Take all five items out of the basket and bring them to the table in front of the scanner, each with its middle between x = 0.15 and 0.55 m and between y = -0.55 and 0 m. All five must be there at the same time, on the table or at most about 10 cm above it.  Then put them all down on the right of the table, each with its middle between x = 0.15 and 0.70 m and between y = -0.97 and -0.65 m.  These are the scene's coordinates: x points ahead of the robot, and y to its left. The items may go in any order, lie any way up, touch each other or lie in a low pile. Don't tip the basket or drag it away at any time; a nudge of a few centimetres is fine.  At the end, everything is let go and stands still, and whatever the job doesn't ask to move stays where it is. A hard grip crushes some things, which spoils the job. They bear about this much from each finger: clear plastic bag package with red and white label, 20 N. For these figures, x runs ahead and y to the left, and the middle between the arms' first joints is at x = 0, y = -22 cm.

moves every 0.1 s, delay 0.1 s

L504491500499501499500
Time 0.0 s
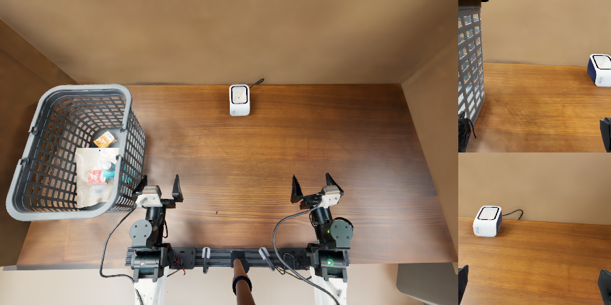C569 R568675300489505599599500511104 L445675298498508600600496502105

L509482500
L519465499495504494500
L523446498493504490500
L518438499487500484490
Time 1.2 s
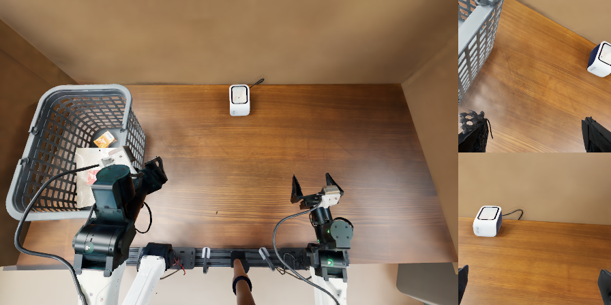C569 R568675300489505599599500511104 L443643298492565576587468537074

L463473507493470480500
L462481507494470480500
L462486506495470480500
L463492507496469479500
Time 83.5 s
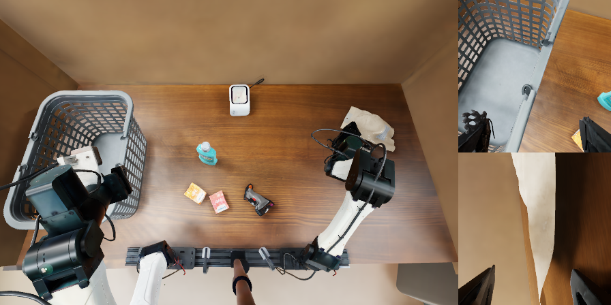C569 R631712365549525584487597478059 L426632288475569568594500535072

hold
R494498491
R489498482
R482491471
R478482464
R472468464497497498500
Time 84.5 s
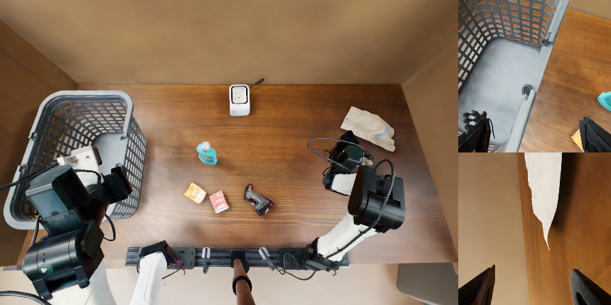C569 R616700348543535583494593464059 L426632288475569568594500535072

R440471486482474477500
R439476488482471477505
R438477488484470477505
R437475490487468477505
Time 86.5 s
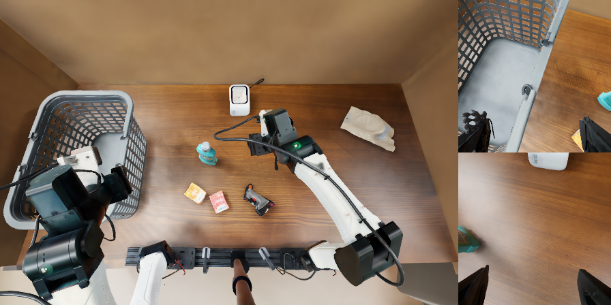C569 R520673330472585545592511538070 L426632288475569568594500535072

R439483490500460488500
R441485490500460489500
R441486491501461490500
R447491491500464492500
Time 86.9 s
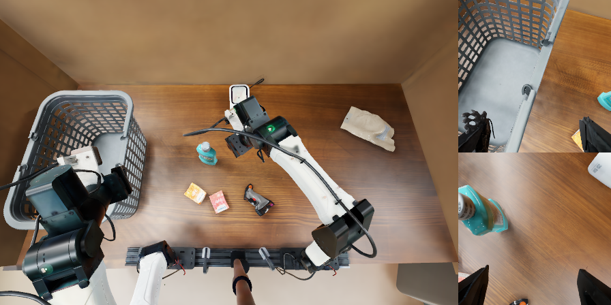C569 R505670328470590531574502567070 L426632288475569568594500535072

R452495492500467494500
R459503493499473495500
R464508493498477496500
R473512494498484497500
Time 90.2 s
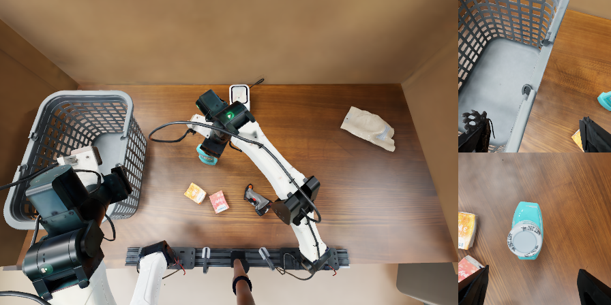C569 R486674325470595512539500592070 L426632288475569568594500535072

R485532497499503499500
R487543498498504498500
R493544500498504497500
R497538501498504497500
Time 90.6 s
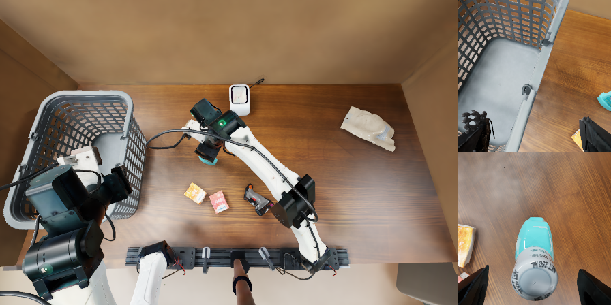C569 R480685325469594512539501592070 L426632288475569568594500535072

R498529502499503498500
R498525502499503498500
R500518501499503497500
R501513500499503497500
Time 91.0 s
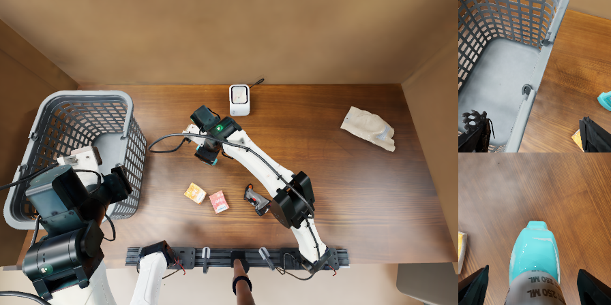C569 R479690326469594513540501592070 L426632288475569568594500535072

R501512500499502497500
R501512500499502497500
R501511501499502497500
R501511501499502497500
R501511501499502498500
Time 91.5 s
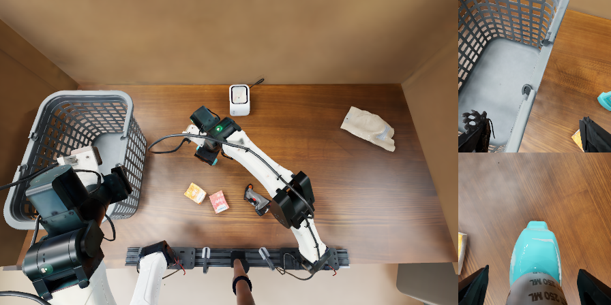C569 R479691325469594513541500591070 L426632288475569568594500535072

R500511500
R501510500
R500509499
R500507500
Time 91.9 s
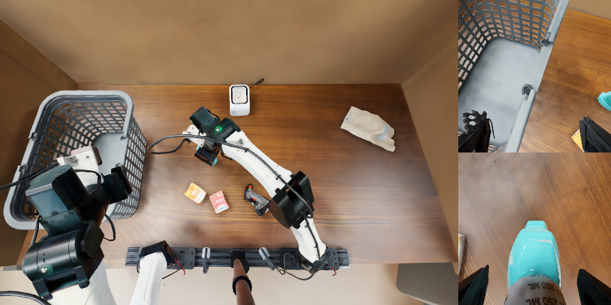C569 R479692326470594514542500591070 L426632288475569568594500535072

R500504500
hold
hold
hold
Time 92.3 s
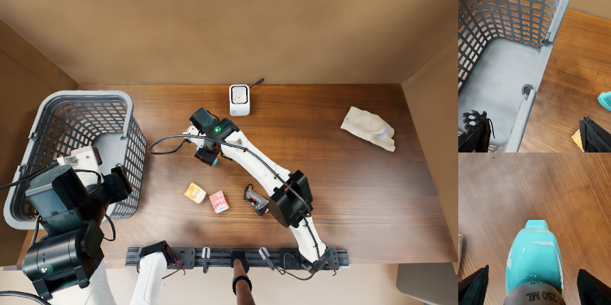C569 R479693326471595513542501591070 L426632288475569568594500535072

R500500500500500500460
R500500500500500500460
R500500500500500500475
R500500500500500500485
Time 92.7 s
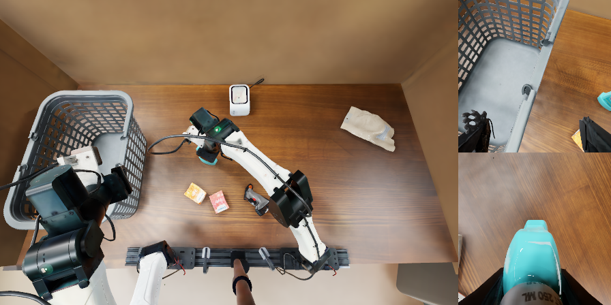C569 R479693326471595513542501591040 L426632288475569568594500535072

R500500500500500500485
R500500500500500500485
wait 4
R500489500
R500479500
R507465500501501500490
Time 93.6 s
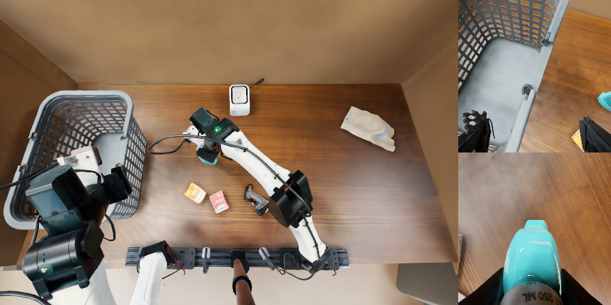C569 R479693325472595512542501591039 L426632288475569568594500535072

R512453502503503502490
R530450502505508504490
R548449501506512506490
R572450497506517505490
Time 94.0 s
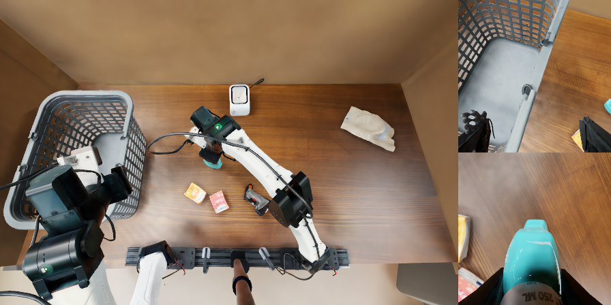C569 R485690322477597508544503590039 L426632288475569568594500535072

R583452498507521506490
R587461496507523505490
R586470493506524504490
R585475491506525503490
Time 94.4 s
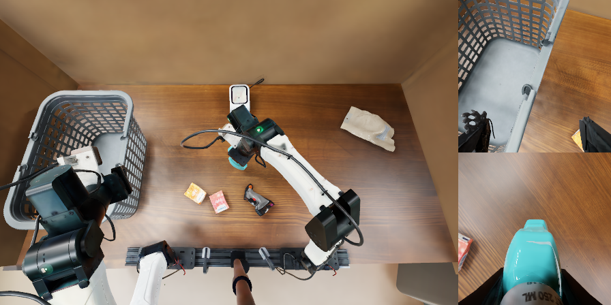C569 R512682319479597515563502578039 L426632288475569568594500535072

R585477491506527503490
R585478492506529502490
R586480492507531502490
R585482491506532501490
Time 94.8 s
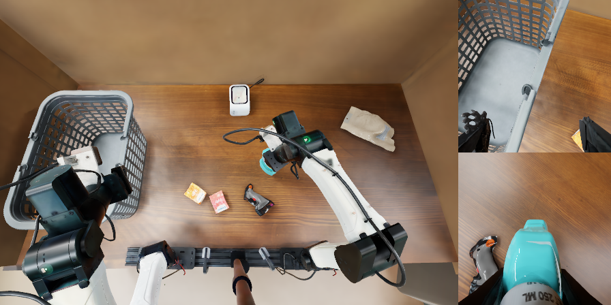C569 R544679314485596522585501552039 L426632288475569568594500535072

R586484489506533501490
R586484489506535501490
R586486486505536500490
R584487485504536499490
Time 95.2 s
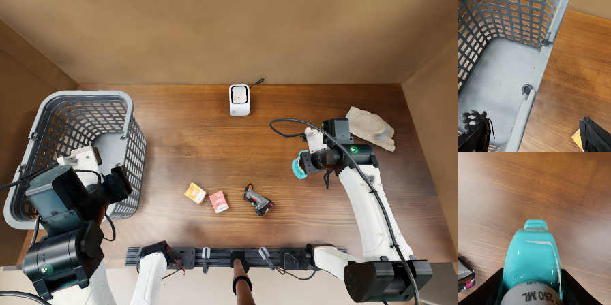C569 R570678312493596528598501520039 L426632288475569568594500535072

R584488483504536499490
R585489483504536499490
R585489483504536498490
R585489485503534498490
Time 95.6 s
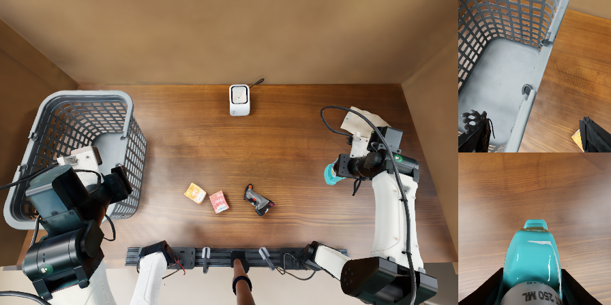C569 R599678306506596528598501478039 L426632288475569568594500535072

R587487490504533497490
R590483493506531496490
R591481493506529495490
R590483492505527495490
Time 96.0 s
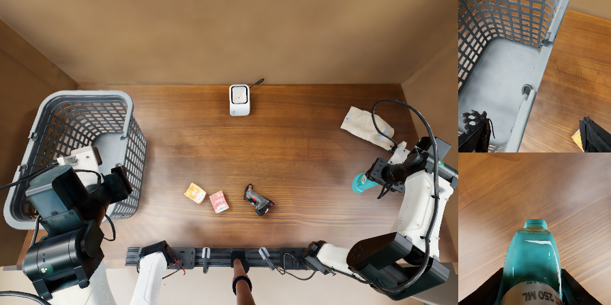C569 R630680300515597521581501441039 L426632288475569568594500535072

R588484491505525494490
R581487490504522494490
R577488490504519494490
R566494492504516494490
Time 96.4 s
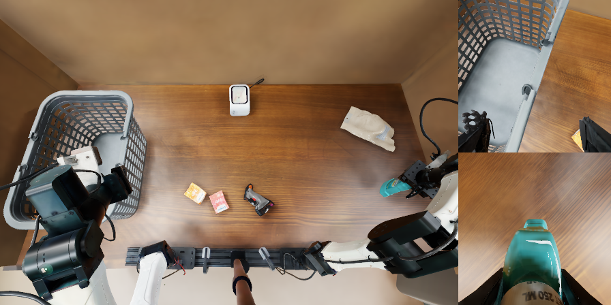C569 R656682297520596517564500423039 L426632288475569568594500535072

R557499492504514494490
R541505494503510494490
R530507496503507494490
R518505497503504495490
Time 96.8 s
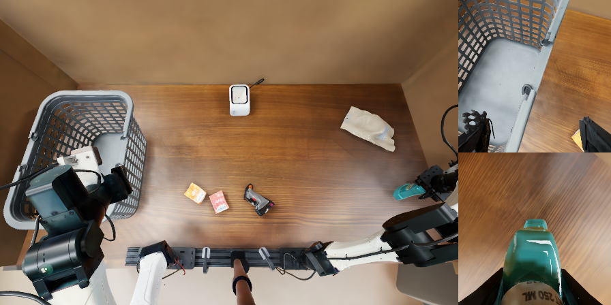C569 R668689295523596515555500417039 L426632288475569568594500535072

R510507496502503497490
R505509493
R506507494
R506500494501502498490
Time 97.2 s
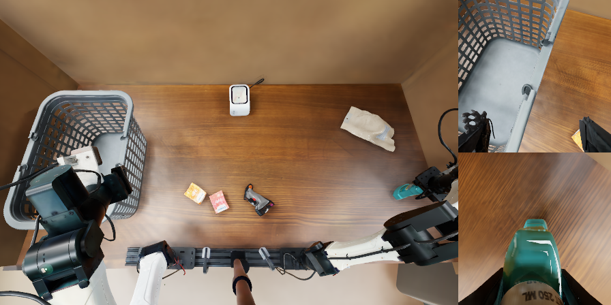C569 R670693296525595516554500416039 L426632288475569568594500535072

R505498494
R504497493
R504498493
R504497493
R504497493
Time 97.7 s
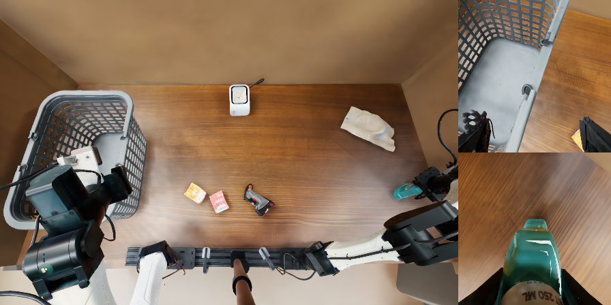C569 R670694296526595517554500416039 L426632288475569568594500535072

R504497493
R504497494
R503498494
R502498495
